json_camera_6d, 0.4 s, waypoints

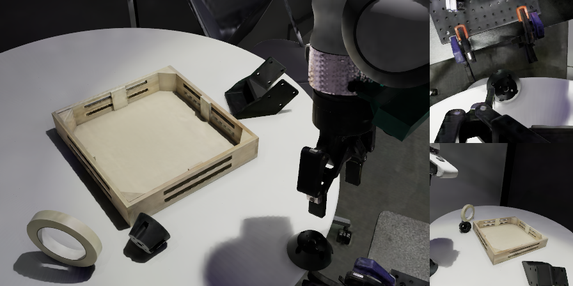R 163 76 646, 5 88 48, -68 38 -63, 84. Camera 650, 0 -73 -68
{"arm": {"position": [0.163, 0.076, 0.646], "rotation": [0.734, 0.292, -0.613, -0.678, 0.380, -0.630], "gripper": 0.084}}

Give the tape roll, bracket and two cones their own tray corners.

{"arm": {"position": [0.154, 0.102, 0.691], "rotation": [0.226, 0.606, -0.763, -0.974, 0.151, -0.169], "gripper": 0.084}}
